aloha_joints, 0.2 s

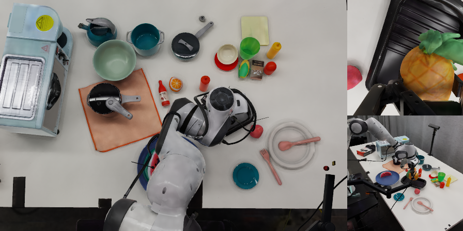R joints -3 27 -19 -114 11 148 10, 597 -239 80, 11 -8 -99, 62 79 0, 70. Camera 302 -82 1384, 21 1 -98, 2 -100 0
[-0.055, 0.468, -0.325, -1.993, 0.187, 2.579, 0.177, 0.79]

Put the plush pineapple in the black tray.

[-0.063, 0.478, -0.326, -1.999, 0.196, 2.600, 0.177, 0.34]
